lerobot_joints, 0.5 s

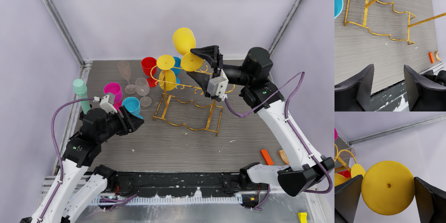R joints 23 72 82 -9 -55 -71, 290 -48 471, 19 98 2, 29 -7 95, 75. L joints -24 35 47 -37 11 -41, 191 160 257, 73 -53 -44, -16 -74 65, 45. Camera -170 25 965, 50 2 -87, -1 -100 -2
{"right_j1.pos": 23.2, "right_j2.pos": 71.9, "right_j3.pos": 82.4, "right_j4.pos": -8.6, "right_j5.pos": -55.2, "right_j6.pos": -71.2, "right_grip.pos": 86, "left_j1.pos": -23.8, "left_j2.pos": 35.3, "left_j3.pos": 47.1, "left_j4.pos": -37.5, "left_j5.pos": 10.8, "left_j6.pos": -40.6, "left_grip.pos": 52}

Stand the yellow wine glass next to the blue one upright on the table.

{"right_j1.pos": 27.7, "right_j2.pos": 62.1, "right_j3.pos": 69.5, "right_j4.pos": -2.4, "right_j5.pos": -56.2, "right_j6.pos": -77.2, "right_grip.pos": 39, "left_j1.pos": -26.5, "left_j2.pos": 43.3, "left_j3.pos": 59.7, "left_j4.pos": -39.0, "left_j5.pos": 19.1, "left_j6.pos": -51.5, "left_grip.pos": 52}
